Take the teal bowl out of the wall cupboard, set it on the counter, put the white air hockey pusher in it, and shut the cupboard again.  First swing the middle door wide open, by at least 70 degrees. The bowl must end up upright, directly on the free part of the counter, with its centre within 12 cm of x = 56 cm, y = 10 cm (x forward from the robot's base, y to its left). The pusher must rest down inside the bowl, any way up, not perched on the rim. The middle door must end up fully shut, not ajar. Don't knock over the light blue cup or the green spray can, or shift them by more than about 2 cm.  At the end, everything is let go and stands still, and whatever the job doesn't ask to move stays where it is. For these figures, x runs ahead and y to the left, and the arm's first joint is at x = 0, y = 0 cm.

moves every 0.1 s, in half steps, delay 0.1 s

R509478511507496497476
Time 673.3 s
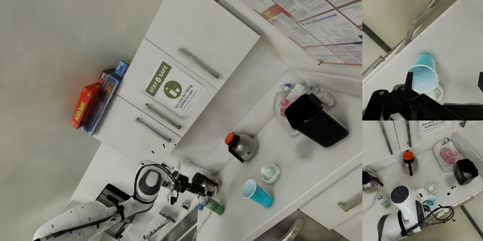C505 R423595434520598496448514584088e352492339

R517458523511490491476
R532416543524480485479
R545380555531472478489
R555350566540466475500
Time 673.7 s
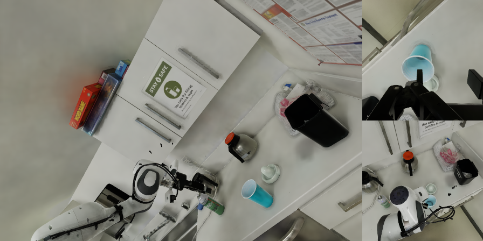C505 R426590438524597503445511583064e351492337

R557336571544462472500
R556332575546460472500
R554334576546458472500
R556336579546458472500
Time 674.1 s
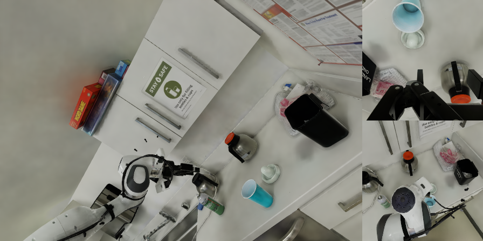C505 R434567449535589529432503573064e348492331

R557336581547458470500
R559336583547458470500
R559336585547458470500
R557346583542462472500
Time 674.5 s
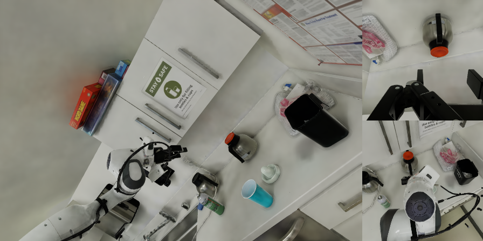C505 R442542460539572557419498558064e351493327

R557358581538464473500
R549390570529472478500
R542414560523478483500
R530446545514488488500
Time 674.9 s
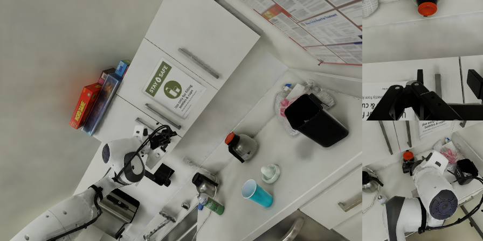C505 R449523469535555576410497544064e359492326

R520466531507492491500
R515480522503496492500
R512484516503498494500
R512486514
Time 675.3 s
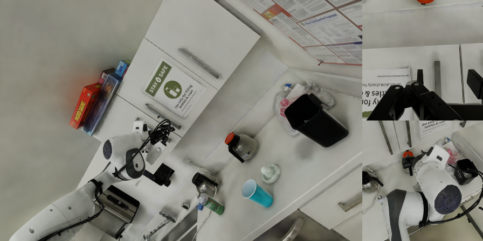C505 R450519472534552579408499540064e362492327

R512486512
R511490510
R509494507
R505496505
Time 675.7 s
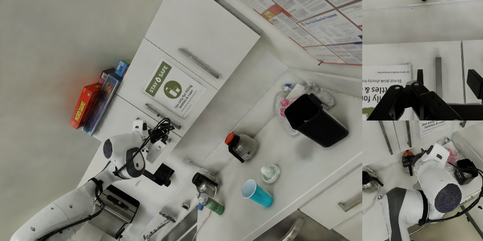C505 R451517473534550579408500540064e363492328

hold
hold
hold
hold
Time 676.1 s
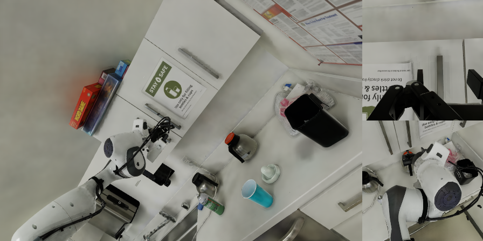C505 R452517474535550580408500540064e363492329

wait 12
R504502515500498500488
R508502529500496500488
R518500557500492500491
R531500583500490500500
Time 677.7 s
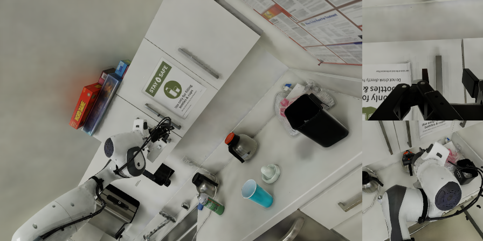C505 R452517475533549580408499539052e364492331

R537500596498492500494
R540502601496494497494
R536502590494496497500
R531500579494496499500
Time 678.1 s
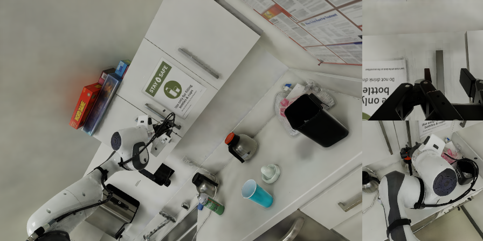C505 R455517485531548582407499536046e368492339

R523500554
R517498535
R511498520496498499460
R506498513498498500460
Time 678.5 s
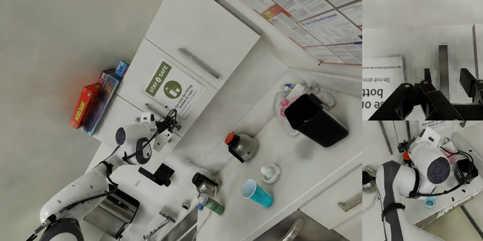C505 R458517492531549582407499536044e369492347

R505500511498496500460
R503502508498496500467
R503502508496498499477
R501502508498498502486
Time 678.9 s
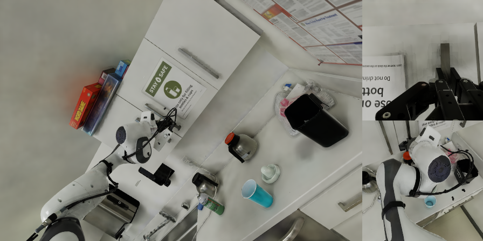C505 R458517492530549582406500535014e370492348

R501502508498500500486
R501502508498500500486
R501502508
R501502508
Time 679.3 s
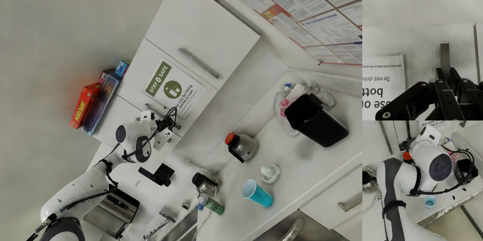C505 R458517492529550582406499534014e370492348

R501502508
R501502508
R500502486
R499502464
R498502427500498498490
R499502391500496498490
R504502359
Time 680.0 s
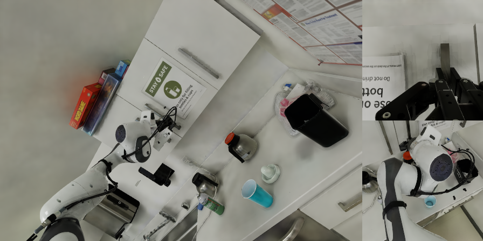C505 R458517491529550582406500533014e369492346

R511502338500496500490
R522502329502498500490
R534502329502498500490
R548502335
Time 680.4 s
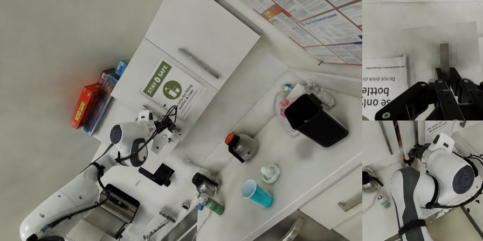C505 R458517475524551583404500528015e368492333

R557502342502502498490
R558502365503504496490
R556502387503506496490
R545502424503508496516
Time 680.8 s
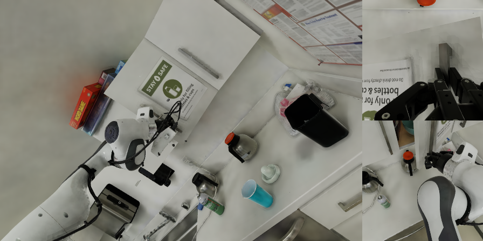C505 R462517457520551584403498524016e367494320

R535502452501510496515
R526502471501510496515
R516504484499508496509
R507506491499506496500
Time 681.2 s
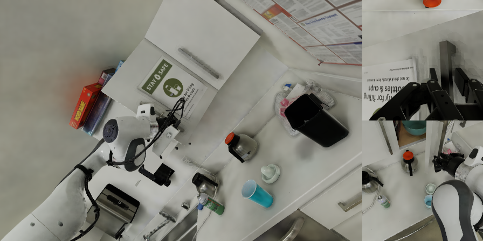C505 R467516450521550584403498526031e367495316

R505506493499506496500
R503508494
R499510494
R497510495
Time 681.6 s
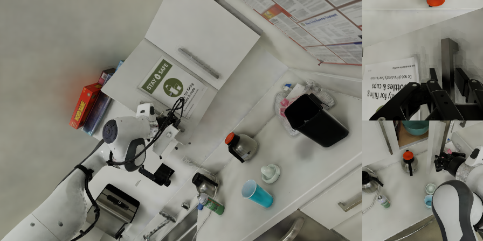C505 R468516449524549584404500527032e367495316

R495506495
R494502497
R489500478
R484498459
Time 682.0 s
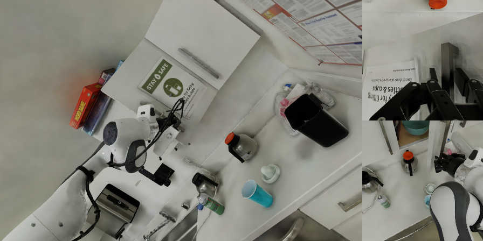C505 R468517449525550583404501528032e366495315

R464494428498498498500
R442492407495496493500
R414488407488494488500
R393488416480490483500
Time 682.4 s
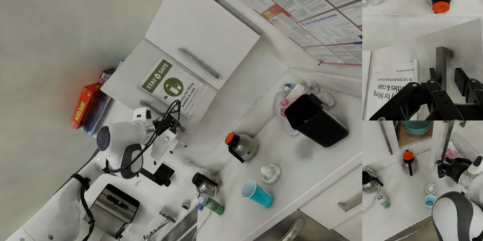C505 R465517441528551581405505530032e361496310

R398490435480490485500
R416496450484492488500
R448504466489494494500
R471508480494496499500
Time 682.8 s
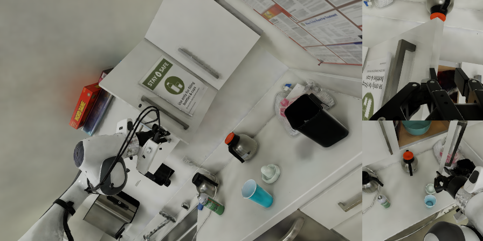C505 R453514432531555577405516526032e350500301

R486510488
R493508493
R495506493
R495502493
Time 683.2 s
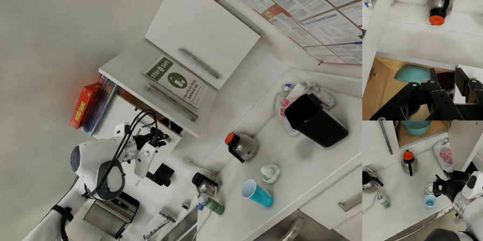C505 R451515431531556577405518526032e347502300

R497502493
R497500495
R498498498
hold
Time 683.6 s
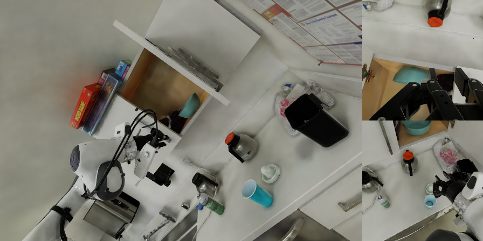C505 R450516430530557576405517525032e347502299

hold
R502496500
R502496502
R502496502
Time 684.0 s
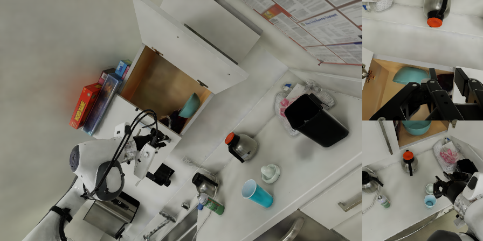C505 R450516430530557576405517525032e347502299

R502496502
R502498502
R501498504
R499500504
R499500504
R499500504
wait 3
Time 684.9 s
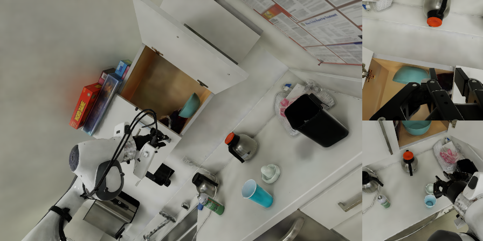C505 R450515430529557577404516524032e347502299

hold
hold
R510500518495494495513
R516498533489490490513
R528496562480480481511
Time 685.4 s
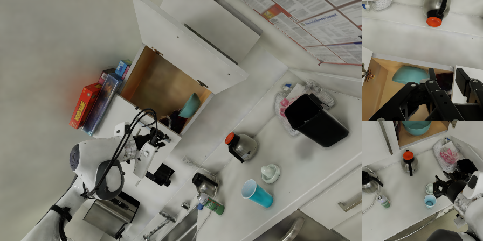C505 R450515431529557577404517523039e348501300

R539494584473472474500
R550494606468466467500
R558492617465462465500
R564492622463460462500
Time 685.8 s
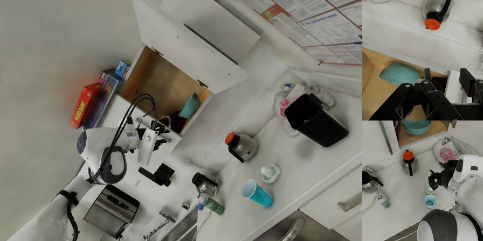C505 R453515442525563574405531507045e356497309

R565490624461460460500
R567486623461460460500
R566484622461458460500
R567482623461458458500
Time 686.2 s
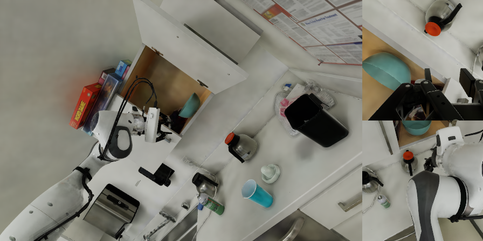C505 R460515459523571566414546480045e366492328

R567482625461458458500
R567482627463458460500
R568480631463458460500
R565480626469462465500
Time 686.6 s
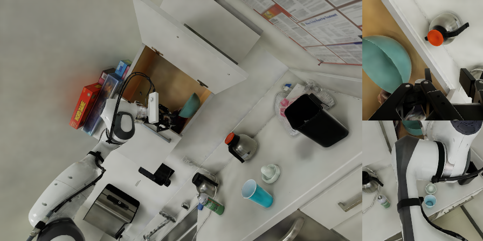C505 R467514475525579556432555452045e373494351

R564482620470466468500
R559486595477474475500
R554484576485478480500
R542482548494486487500
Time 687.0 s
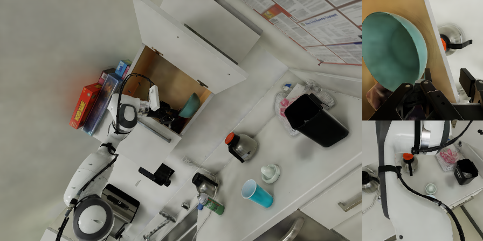C505 R472514490528584547450555433045e380502373

R533482527499492494500
R523482511
R518482503506498503500
R514484500508498503500
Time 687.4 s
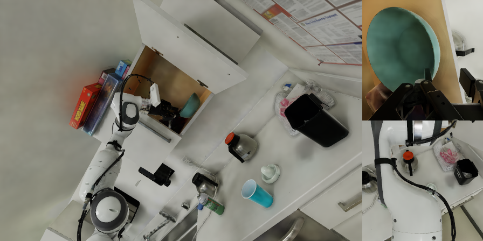C505 R475513495531584544456554428045e385509382

R514488500508498503500
R512492498506500503500
R508496499
hold
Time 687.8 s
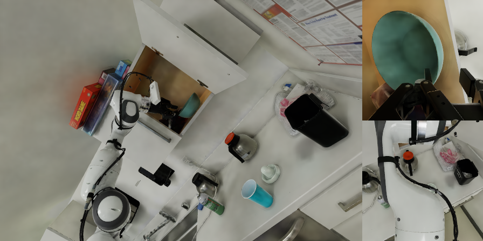C505 R477511494530583546456555429045e386509382

R497502504
R495502503
hold
hold
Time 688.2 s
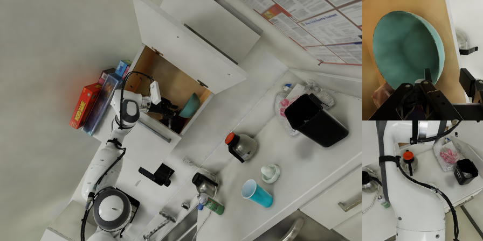C505 R477512495530583547456555430045e387510382

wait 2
R503516505
R507532511498500502500
R507532511e503506508
R508538515498500502491
R510534516500500502491
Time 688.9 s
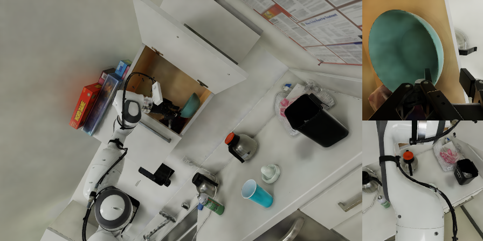C505 R477515496529584546455554429044e387511383

R512530516500500500493
R512526516
R512516512
R514512512
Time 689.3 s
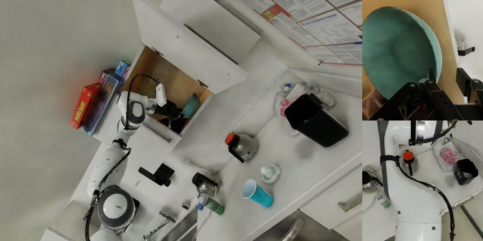C505 R478520497528585544455552428036e388512384

R514512512
R514512514
R516514514
R514514512
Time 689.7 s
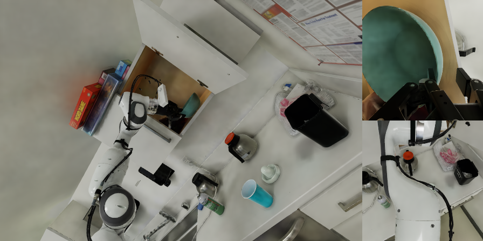C505 R478522499528585544455552428036e388513385

R513508510
R511504508
R509500505
R509500505
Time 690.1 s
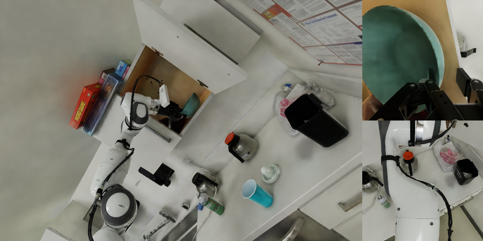C505 R479523499528585544455552428036e388513386

R509500505
R508502503
R504502501
hold
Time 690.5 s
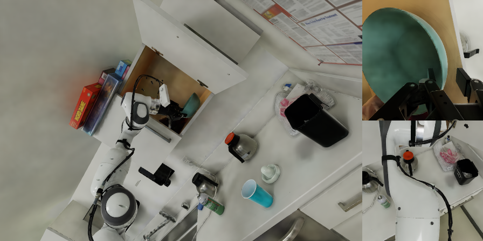C505 R480523500529584545455554429036e388513386

hold
hold
R496500499
R496498499
R496498497
R496498497
R496498497
R496498497
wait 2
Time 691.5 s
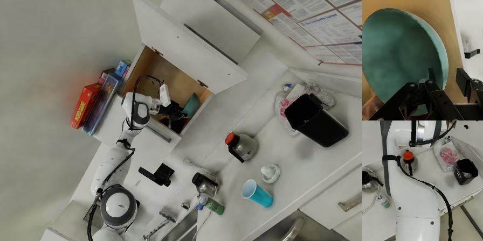C505 R480523500529584546455554429036e388513386

hold
hold
hold
hold
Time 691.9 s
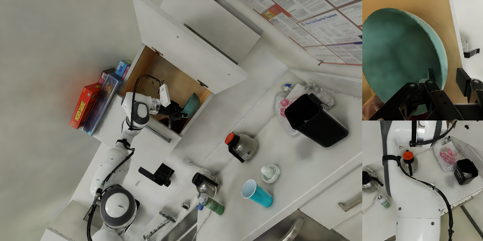C505 R480523500529584546455554429036e388513385

R500502500500500500464
R500500500500500500464
R500500500500500500467
R500500502500500500477
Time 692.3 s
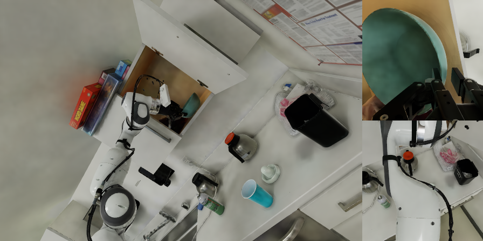C505 R480523500529584546455554429017e388513385

R500500502500500500487
R500498500500500500495
R500498500500500500495
R500498500500500500495
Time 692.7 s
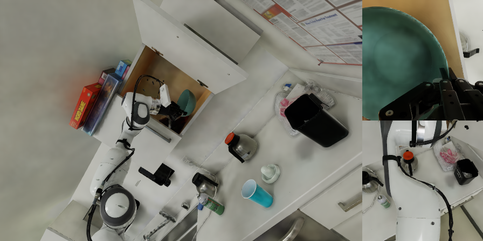C505 R480523500528584546455554428005e388512384

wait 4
R491488479
R480480457
R460476414496500501495
R443478375492502503495
R427488342487500506495
R414500324484500510495
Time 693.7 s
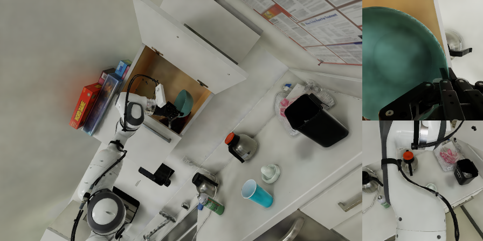C505 R476519490528585544455552428004e383505377

R407512315482500514495
R402522310482502516495
R382546338477500517495
R365568366473496518495
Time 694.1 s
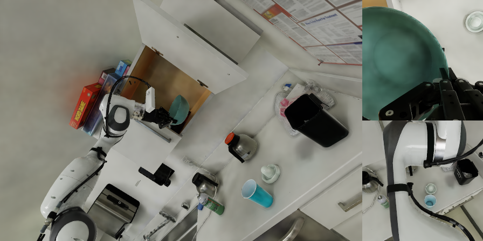C505 R465516466524590537454544423004e374495356

R350598416471492518495
R347616454469492516495
R360636476470492512495
R375648484472494510495
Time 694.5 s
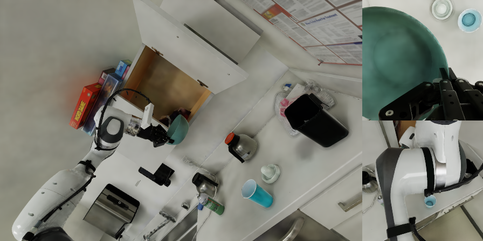C505 R444528454512596527455529416004e369492341

R399660484477498507495
R420664483484500502495
R442668484492502497495
R452672485497504495495
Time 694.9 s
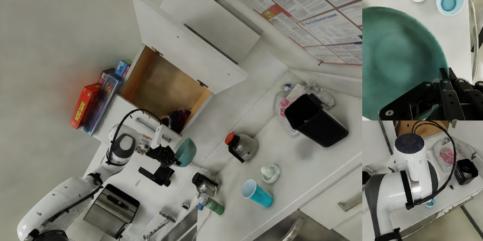C505 R427552454505599515458516411004e367492338

R456674486499506496495e486500482
R458674486501506494495e487500494
R463674487501506494495
R471674490501506494495
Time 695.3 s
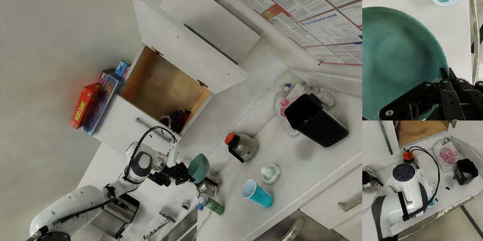C505 R419578453504599514458514410004e366492337

R483678492501506494495
R490680497501506496495
R498684500501506496495
R502686502500506498495
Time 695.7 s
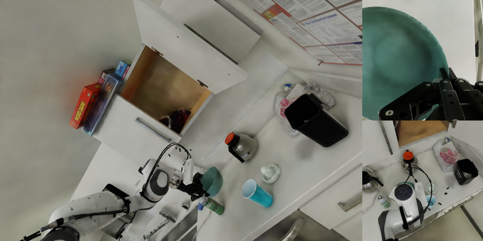C505 R414604452506599514459515410004e367492343

R505680505
R509676507
R509648511
R508624513
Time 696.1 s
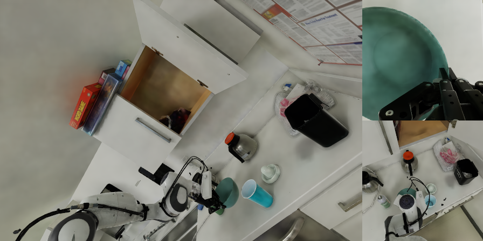C505 R413630451506599514456515411004e369494358

R508590513
R508566513
R510538514
R512520514
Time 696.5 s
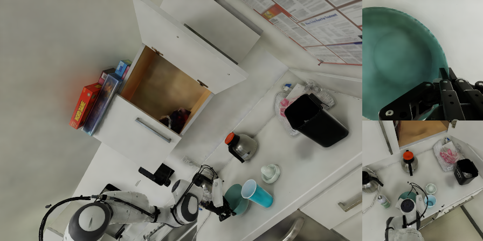C505 R413644450506599513456514411004e370499370

R514508514
R514504512
R512504512
R510504512
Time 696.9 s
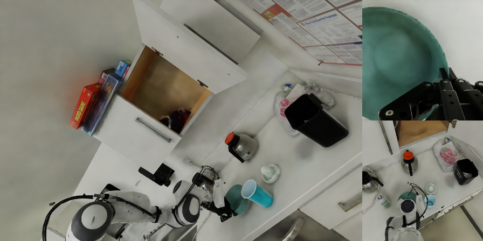C505 R413645451506599514456515411004e371499372

R509506511
R507506509
R503504505
hold
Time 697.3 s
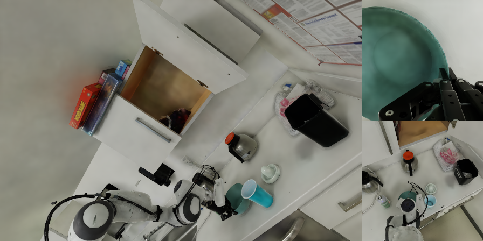C505 R414646452507599514456516411004e371500373

hold
hold
hold
R498500498500500500521
R498500498500500500521
